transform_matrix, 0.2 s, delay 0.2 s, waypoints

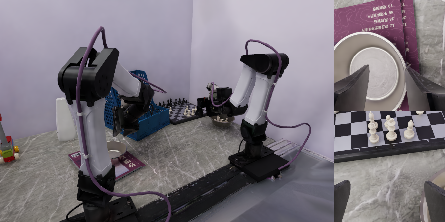R 349 -330 84, 96 -9 -26, -9 -100 -2, 87. L 301 147 104, 72 30 -63, 14 -95 -29, 43. Camera -449 343 506, 81 -45 -38, -49 -87 0
right matrix: 0.255 -0.094 0.962 0.349 -0.043 -0.995 -0.086 -0.330 0.966 -0.019 -0.258 0.084; gripper: 0.087
left matrix: 0.683 0.143 0.716 0.301 -0.114 -0.948 0.298 0.147 0.721 -0.286 -0.631 0.104; gripper: 0.043

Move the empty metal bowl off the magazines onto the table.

left matrix: 0.724 0.168 0.669 0.295 -0.107 -0.931 0.349 0.131 0.682 -0.324 -0.656 0.105; gripper: 0.042
